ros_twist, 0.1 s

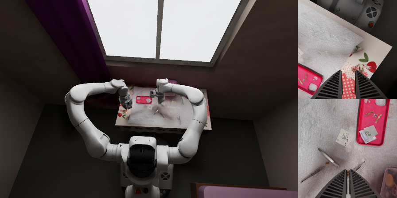R 520 -103 63, 1 1 -100, 99 11 1, 5. L 445 174 115, 0 0 -100, -47 88 0, 29. Camera -126 -44 1389, 46 3 -89, 4 -100 -1

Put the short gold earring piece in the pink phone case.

right_twist: {linear: {x: 0.010, y: 0.058, z: -0.009}, angular: {x: 0.02, y: 0.04, z: 0.06}}
right_gripper: {position: 0.001}
left_twist: {linear: {x: 0.000, y: 0.000, z: 0.000}, angular: {x: 0.00, y: 0.00, z: 0.00}}
left_gripper: {position: 0.030}
